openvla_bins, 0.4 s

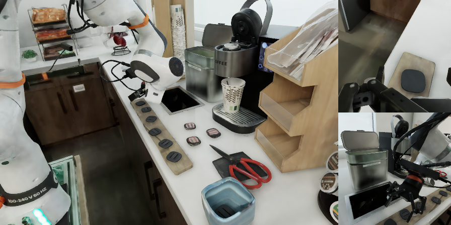R -145 -84 1005, -50 22 84, 69 -48 54, 84. Camera 478, -9 -87 -49

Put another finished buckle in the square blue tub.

138 137 113 90 115 41 254
